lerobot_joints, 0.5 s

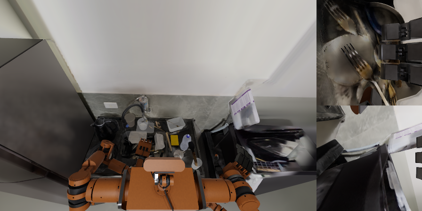R joints 65 -63 -125 -117 -126 101 121, 245 -483 315, 79 -1 -61, 0 100 -3, 114, tips -129 -30 147, -227 -163 110, -205 -195 107, -176 -221 96. L joints -135 -87 21 101 41 -98 90, 373 101 39, -20 6 -98, 80 59 -13, 31, tips -136 64 125, -127 99 121, -103 125 123, -79 149 109. Camera -120 35 1258, 68 -2 -74, 0 -100 3
{"right_j1.pos": 65.0, "right_j2.pos": -62.9, "right_j3.pos": -124.6, "right_j4.pos": -117.3, "right_j5.pos": -126.3, "right_j6.pos": 101.0, "right_j7.pos": 121.4, "right_grip.pos": 100, "right_thumb_x.pos": -129.2, "right_thumb_y.pos": -30.3, "right_thumb_z.pos": 147.1, "right_index_x.pos": -227.3, "right_index_y.pos": -162.7, "right_index_z.pos": 110.3, "right_middle_x.pos": -204.6, "right_middle_y.pos": -195.4, "right_middle_z.pos": 107.2, "right_ring_x.pos": -175.6, "right_ring_y.pos": -220.7, "right_ring_z.pos": 95.6, "left_j1.pos": -134.9, "left_j2.pos": -86.5, "left_j3.pos": 20.7, "left_j4.pos": 100.7, "left_j5.pos": 41.4, "left_j6.pos": -98.3, "left_j7.pos": 89.6, "left_grip.pos": 25, "left_thumb_x.pos": -135.6, "left_thumb_y.pos": 63.6, "left_thumb_z.pos": 124.6, "left_index_x.pos": -127.0, "left_index_y.pos": 99.1, "left_index_z.pos": 121.5, "left_middle_x.pos": -102.6, "left_middle_y.pos": 125.4, "left_middle_z.pos": 123.3, "left_ring_x.pos": -79.0, "left_ring_y.pos": 149.2, "left_ring_z.pos": 108.9}

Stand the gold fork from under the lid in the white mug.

{"right_j1.pos": 65.0, "right_j2.pos": -62.9, "right_j3.pos": -124.6, "right_j4.pos": -117.3, "right_j5.pos": -126.3, "right_j6.pos": 101.0, "right_j7.pos": 121.4, "right_grip.pos": 100, "right_thumb_x.pos": -129.1, "right_thumb_y.pos": -29.9, "right_thumb_z.pos": 147.3, "right_index_x.pos": -227.2, "right_index_y.pos": -162.7, "right_index_z.pos": 110.4, "right_middle_x.pos": -203.9, "right_middle_y.pos": -195.0, "right_middle_z.pos": 107.8, "right_ring_x.pos": -175.0, "right_ring_y.pos": -220.3, "right_ring_z.pos": 96.1, "left_j1.pos": -134.1, "left_j2.pos": -86.6, "left_j3.pos": 21.1, "left_j4.pos": 98.2, "left_j5.pos": 42.0, "left_j6.pos": -96.8, "left_j7.pos": 88.0, "left_grip.pos": 24, "left_thumb_x.pos": -135.6, "left_thumb_y.pos": 63.7, "left_thumb_z.pos": 124.6, "left_index_x.pos": -127.0, "left_index_y.pos": 98.9, "left_index_z.pos": 120.6, "left_middle_x.pos": -102.1, "left_middle_y.pos": 124.8, "left_middle_z.pos": 123.2, "left_ring_x.pos": -78.8, "left_ring_y.pos": 149.1, "left_ring_z.pos": 109.1}
